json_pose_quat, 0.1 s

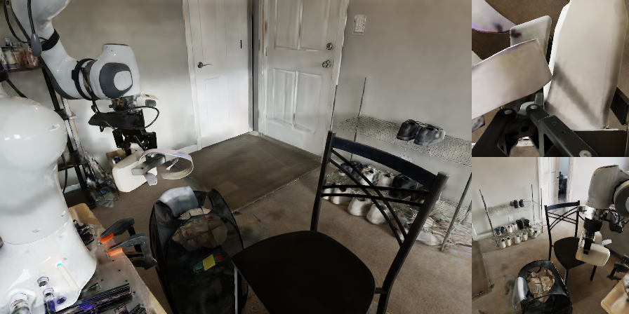R 305 240 174, 0 1 -100, -50 86 1, 70. Camera 8 -570 567, 59 67 -44, 74 -67 -3
{"arm": {"position": [0.305, 0.240, 0.174], "rotation": [0.002, -0.261, 0.965, 0.004], "gripper": 0.070}}

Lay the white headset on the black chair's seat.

{"arm": {"position": [0.370, 0.198, 0.140], "rotation": [-0.002, -0.323, 0.946, 0.002], "gripper": 0.031}}
